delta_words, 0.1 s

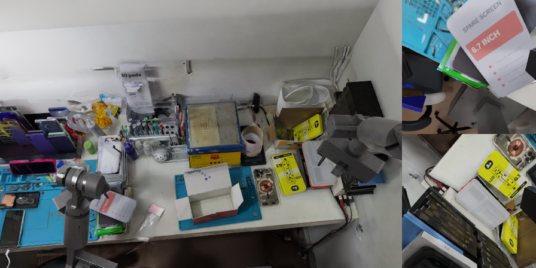R 406 1047 389, -1 100 0, -77 0 64, 96. L -410 1199 334, -3 100 2, 82 2 57, 96. Camera 1379, -2 89 45, 100 2 0

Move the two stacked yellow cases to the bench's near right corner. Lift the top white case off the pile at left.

R left 14 down 54 near 3 ccw 15 L right 36 down 7 near 2 ccw 10
